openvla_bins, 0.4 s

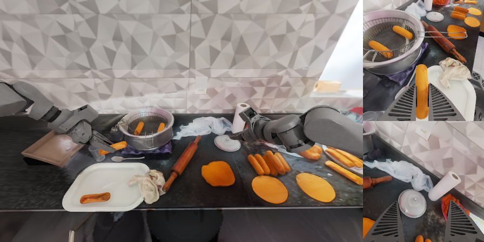R 291 41 719, 1 3 100, 82 -57 1, 118. L -316 119 661, 49 57 66, 49 45 -75, 27. Base. Camera 620, 0 -84 -54

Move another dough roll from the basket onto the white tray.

128 128 128 128 128 128 254 100 200 106 126 182 161 56 128 128 128
